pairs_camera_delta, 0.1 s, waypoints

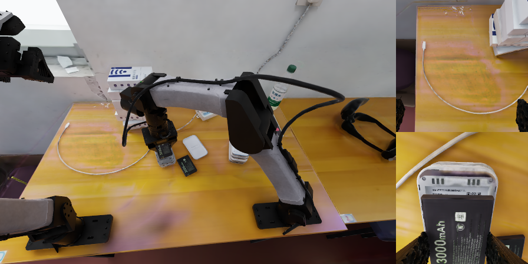R -125 54 586, -3 64 77, 92 -28 27, 48. L -392 -126 374, -9 16 98, 100 -1 9, 94. Camera 553, 6 -62 -78

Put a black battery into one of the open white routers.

R: position x=-2 y=+6 z=+9 rotation rx=+0.4 ry=-0.2 rz=+0.5 grip=-6 | L: position x=+0 y=+0 z=+0
